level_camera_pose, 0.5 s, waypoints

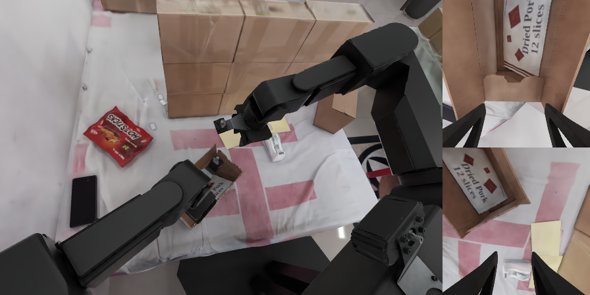R 134 470 260, -13 99 -1, -34 -3 94, 40. L 3 517 89, 1 100 -3, 77 -3 -63, 68. Base. Camera 711, 15 89 43, 99 -17 0
R533617315487599499466497594040 L501629272501600497577497437068 B500500500

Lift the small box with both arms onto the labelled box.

R525620311493600499446497584040 L510624272500600500577500436070 B500500501
